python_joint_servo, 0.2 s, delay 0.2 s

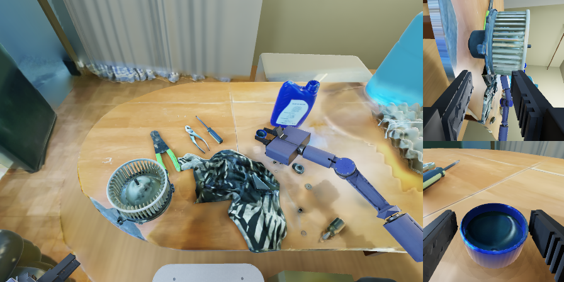R joints -64 57 63 -92 87 27 -53, 635 -206 35, 68 68 -27, 71 -71 -1, 50. L joints 142 104 -90 -139 -82 39 9, 202 295 110, 85 -48 -22, 19 -11 98, 26. Base. Head 0 52. Camera 133 0 612, 63 -1 -78, -1 -100 1
right.servo_j([-1.124, 0.992, 1.104, -1.614, 1.512, 0.473, -0.930])
right.gripper.move(0.050)
left.servo_j([2.484, 1.818, -1.575, -2.428, -1.433, 0.688, 0.153])
left.gripper.move(0.026)
base.move(0.000, 0.000, 0.000)
head.move(0.000, 0.905)

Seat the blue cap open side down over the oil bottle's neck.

right.servo_j([-1.152, 0.878, 1.208, -1.722, 1.697, 0.553, -0.595])
right.gripper.move(0.043)
left.gripper.move(0.024)
base.move(0.000, 0.000, 0.001)
head.move(0.000, 0.904)
